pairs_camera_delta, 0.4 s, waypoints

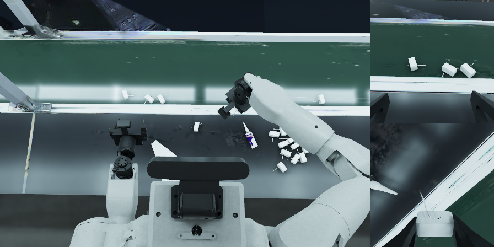R 209 -66 1330, -2 34 94, -67 -70 24, 38. L -210 -8 1268, 1 -77 63, 100 -1 -3, 90. Camera 1327, -1 -32 -95

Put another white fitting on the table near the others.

R: position x=-91 y=+54 z=+6 rotation rx=+0.0 ry=+0.0 rz=+0.2 grip=-38 | L: position x=+2 y=+0 z=+1 grip=-1
